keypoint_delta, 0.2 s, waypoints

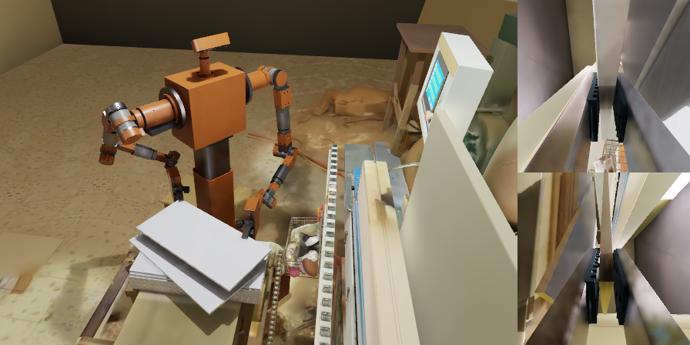R -341 1054 1320, 36 0 -93, 0 -100 0, 9. L -53 1054 1092, -22 0 -98, 0 100 0, 9. Camera 1195, 0 56 83, 100 0 0

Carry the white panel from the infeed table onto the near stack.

R500500501501492500501510500 L500501500501489500501508501
